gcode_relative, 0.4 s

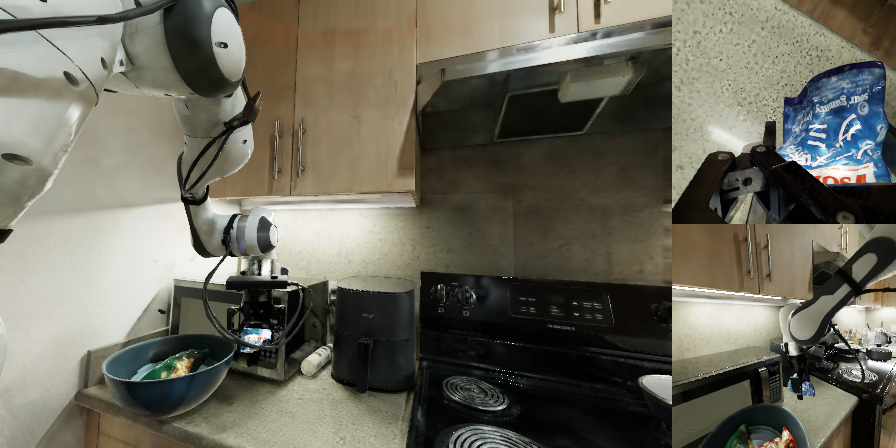R 541 129 162, -9 -9 -99, -52 85 -3, 72. Camera -25 -299 424, 93 37 7, 37 -93 3

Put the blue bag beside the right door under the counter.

G91 G1 X1.3 Y-6.4 Z-96.5 A-0.6 B-0.1 C-1.7 S32.1
